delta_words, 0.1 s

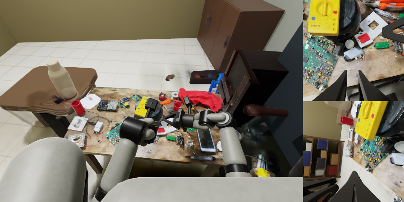R 56 543 412, -85 36 38, 44 89 13, 0. L -18 534 366, 14 79 60, 94 8 -33, 15. Base. Camera 746, -1 72 69, 100 1 0

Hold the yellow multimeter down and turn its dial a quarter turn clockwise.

R right 0 L right 0 open 1 B510500500
